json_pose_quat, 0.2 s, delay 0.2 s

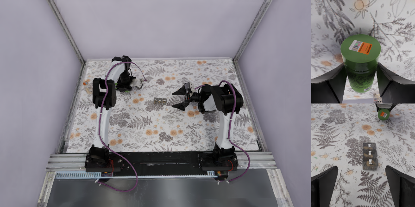R 349 -86 78, 8 100 -1, 100 -8 0, 86. L 478 245 29, -2 -3 -100, -97 24 1, 51. Camera -196 25 966, 51 0 -86, -1 -100 -1
{"right": {"position": [0.349, -0.086, 0.078], "rotation": [0.476, -0.523, -0.483, -0.516], "gripper": 0.086}, "left": {"position": [0.478, 0.245, 0.029], "rotation": [0.017, 0.616, -0.787, 0.008], "gripper": 0.051}}

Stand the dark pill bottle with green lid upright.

{"right": {"gripper": 0.087}, "left": {"position": [0.481, 0.240, 0.071], "rotation": [0.060, 0.635, -0.764, 0.093], "gripper": 0.009}}
